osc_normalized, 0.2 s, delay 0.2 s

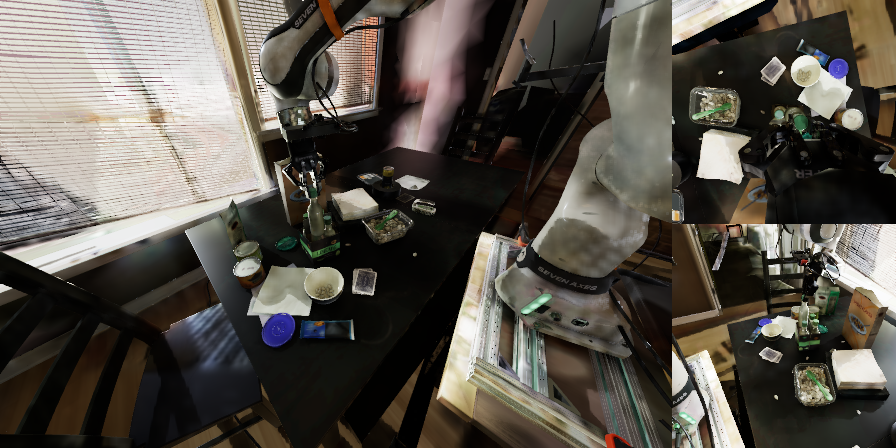R 573 127 270, -27 10 -96, 40 92 -1, 26. Camera 193 497 541, 50 -63 -59, -80 -60 -4

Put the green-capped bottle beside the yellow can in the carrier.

[0.000, 0.003, -0.001, 0.000, 0.000, 0.000, 1.00]
